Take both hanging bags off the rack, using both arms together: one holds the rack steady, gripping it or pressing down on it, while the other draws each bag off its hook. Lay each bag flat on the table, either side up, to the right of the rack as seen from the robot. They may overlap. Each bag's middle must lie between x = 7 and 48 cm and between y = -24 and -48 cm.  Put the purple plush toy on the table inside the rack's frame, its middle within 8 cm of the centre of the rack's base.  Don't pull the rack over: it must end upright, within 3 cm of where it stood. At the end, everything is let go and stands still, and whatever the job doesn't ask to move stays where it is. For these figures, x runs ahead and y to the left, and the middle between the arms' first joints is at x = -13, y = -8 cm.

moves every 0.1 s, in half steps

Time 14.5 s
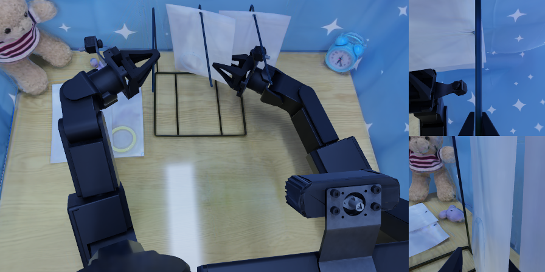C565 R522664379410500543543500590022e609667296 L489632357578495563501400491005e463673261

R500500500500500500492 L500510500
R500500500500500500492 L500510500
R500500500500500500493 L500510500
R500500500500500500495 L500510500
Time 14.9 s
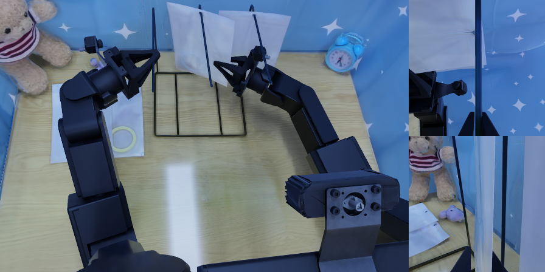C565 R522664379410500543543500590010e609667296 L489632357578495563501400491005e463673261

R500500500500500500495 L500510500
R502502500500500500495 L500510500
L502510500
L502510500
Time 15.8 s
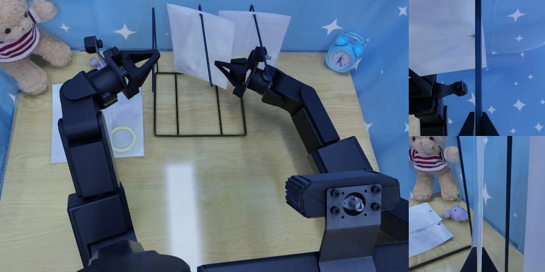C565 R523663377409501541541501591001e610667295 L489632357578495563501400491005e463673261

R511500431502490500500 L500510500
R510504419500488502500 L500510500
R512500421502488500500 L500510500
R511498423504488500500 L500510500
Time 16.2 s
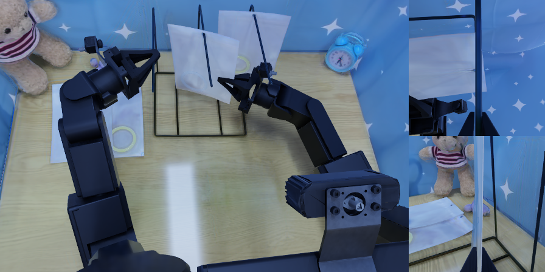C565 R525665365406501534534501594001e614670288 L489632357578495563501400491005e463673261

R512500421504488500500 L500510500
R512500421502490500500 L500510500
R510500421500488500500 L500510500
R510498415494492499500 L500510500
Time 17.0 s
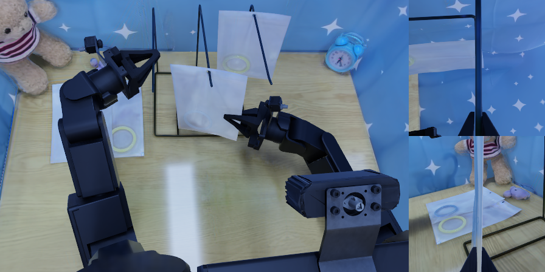C565 R528665339404505527528513595001e622674269 L489632357578495563501400491005e463673261

R510486435488498497500 L500510500
R508484438490498499500 L500510500
R506480450492498501500 L500510500
R506478454494498501500 L500510500
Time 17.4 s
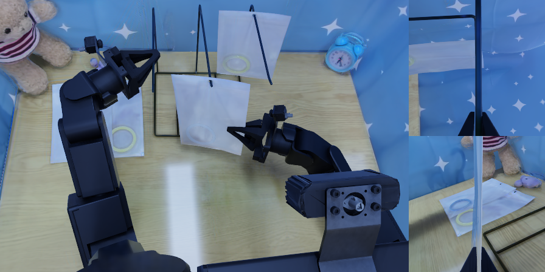C565 R530664331404509527528521594001e624674262 L489632357578495563501400491005e463673261

R505480456 L500510500
R503480458 L500510500
R503484462 L500510500
R504484468 L500510500
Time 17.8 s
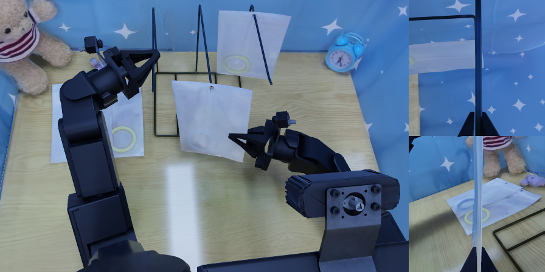C565 R530662326404509526528522594001e625674258 L489632357578495563501400491005e463673261

R504488470 L502510500
R505488472 L500510500
R505488472 L500510500
R503488472 L500510500
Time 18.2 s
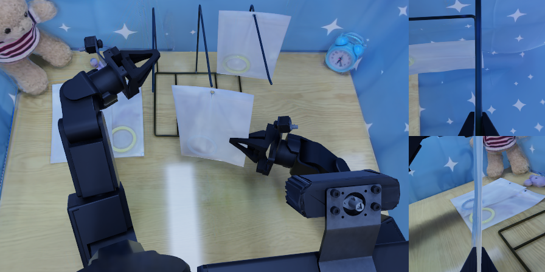C565 R530661323404509526527522594001e626674255 L489632357578495563501400491005e463673261

R503490478 L500510500
R502490484 L500510500
R503492488 L500510500
R503492488 L500510500
R503492488 L500510500
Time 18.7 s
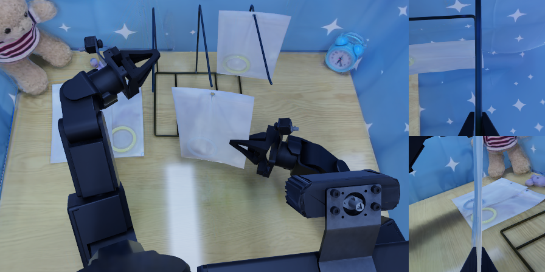C565 R530660321404509526527522594001e626674254 L489632357578495563501400491005e463673261

R503492488 L500510500
R503494492 L500510500
R502498496 L500510500
L500510500
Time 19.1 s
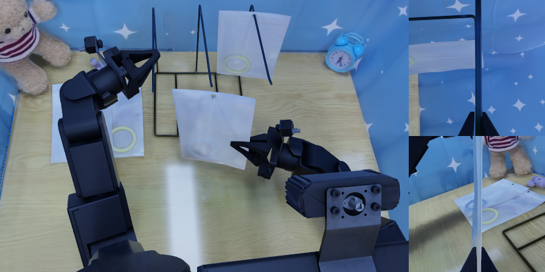C565 R530659320404509526527521594001e627673252 L489632357578495563501400491005e463673261

L500510500
L500510500
L500510500
L500510500
L500510500
R516518486486506498500 L500510500
R531536474470512498500 L500510500
R540538469464514502500 L500510500
R541524481467518504500 L500510500
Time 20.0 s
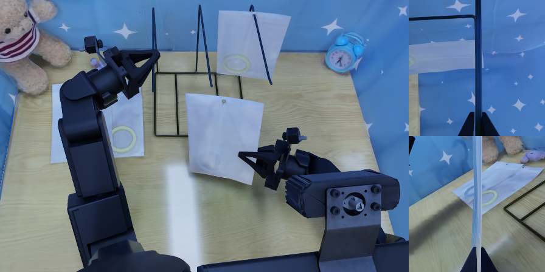C565 R537666317406515532535540585001e630672242 L489632357578495563501400491005e463673261

R543508497473522507500 L500510500
R544504499473524509500 L500510500
R546502506475524509500 L500510500
R543498507477526509500 L500510500
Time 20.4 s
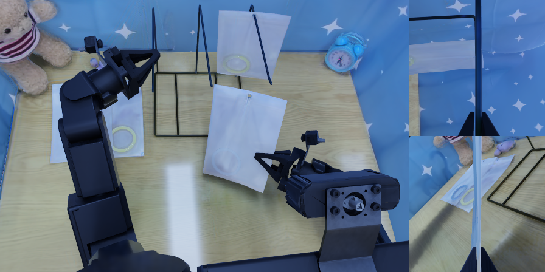C565 R547668317413519545547557567001e631669232 L489632357578495563501400491005e463673261

R542498515477526507500 L500510500
R540496515477526509500 L500510500
R544496521479526507500 L500510500
R544498519479526507500 L500510500
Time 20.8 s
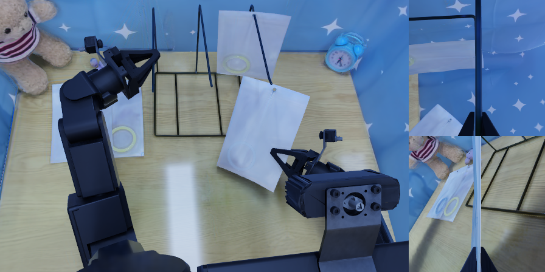C565 R558669321422525557556569545001e629668225 L489632357578495563501400491005e463673261

R543500523479526509500 L500510500
R541502525478526511500 L500510500
R541504529478526511500 L500510500
R541504531478526513500 L500510500
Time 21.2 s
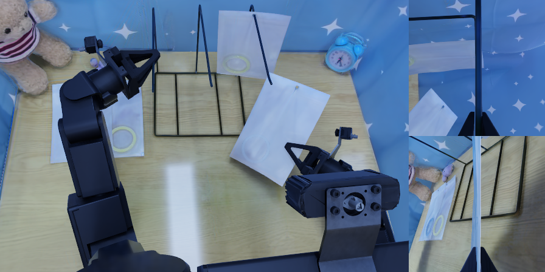C565 R568672326432532566558579521001e625669222 L489632357578495563501400491005e463673261

R542504535482526514500 L500510500
R542504539484528516500 L500510500
R539506545484528518500 L500510500
R537510547484528518500 L500510500
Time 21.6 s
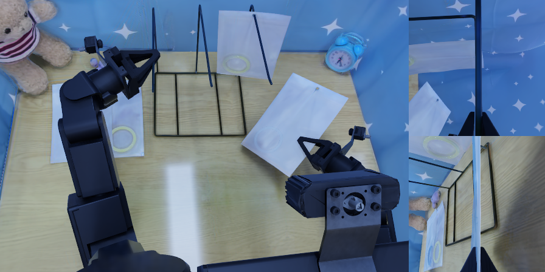C565 R577674332443536574552586498001e619672222 L489632357578495563501400491005e463673261

R537518547484530518500 L500510500
R535526547483532520500 L500510500
R531536546481532520500 L500510500
R527538546484532518500 L500510500
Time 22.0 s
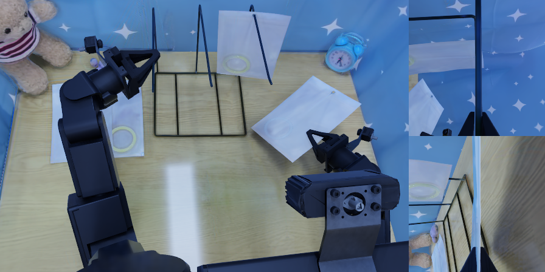C565 R585678340456540581539589477001e610675226 L489632357578495563501400491005e463673261

R512526534492520513500 L500510500
R503526527493516511500 L500510500
R507530527491520511500 L500510500
R504526531492520513500 L500510500
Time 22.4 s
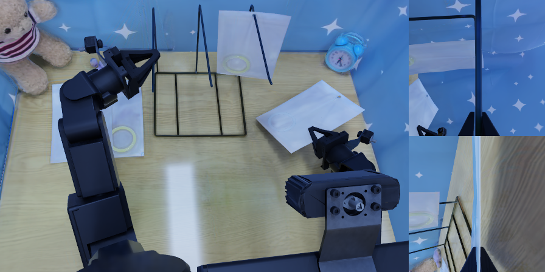C565 R588682344465541584529590468001e604677228 L489632357578495563501400491005e463673261

R499522524493514509500e491506521 L500510500
R498522520493512507500e500504516 L502510500
R492518517495506505500 L500510500
R492518519497510508500 L500510500
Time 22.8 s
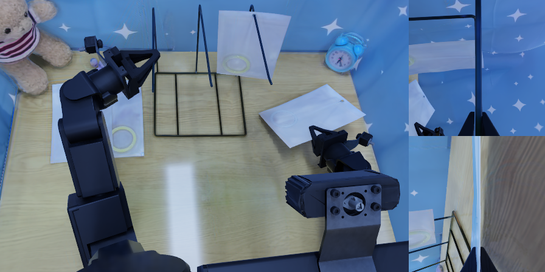C565 R590685346472543586523590463001e602677230 L489632357578495563501400491005e463673261

R492518519497512508500 L500510500
R490520517495512509500e488504517 L500510500
R494520517495510509500e500504516 L500510500
R490512515 L500510500
